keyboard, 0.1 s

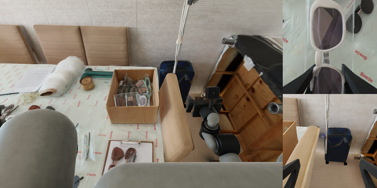R 257 457 422, -1 18 98, 100 -4 1, 89. L -559 563 304, -26 84 47, 86 -2 50, 37. Base. Camera 683, 0 72 70, 100 0 0

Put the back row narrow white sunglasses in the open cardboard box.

R> x1 L> d19 r9 w16 i1 e2 x5
